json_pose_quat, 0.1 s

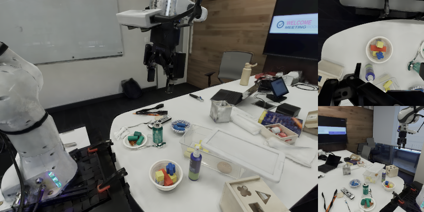R 342 -161 501, -13 5 -99, -6 100 6, 88. Camera 136 -516 652, 45 77 -46, 86 -51 -2
{"arm": {"position": [0.342, -0.161, 0.501], "rotation": [0.062, 0.030, -0.997, -0.027], "gripper": 0.088}}

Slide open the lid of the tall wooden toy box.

{"arm": {"position": [0.348, -0.169, 0.497], "gripper": 0.080}}
